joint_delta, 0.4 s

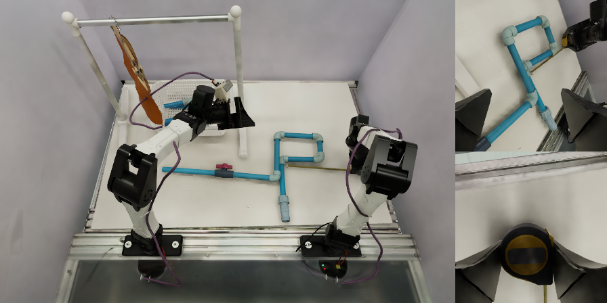R joints -17 109 65 -41 39 77, 302 -481 23, -11 -62 -78, -99 12 5, 55. L joints -27 101 76 -4 33 -34, 385 -7 202, 40 -81 -43, -41 -57 71, 84. Camera -164 49 967, 49 0 -87, 0 -100 0

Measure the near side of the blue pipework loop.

R504501498511501510475 L500500500500500500501
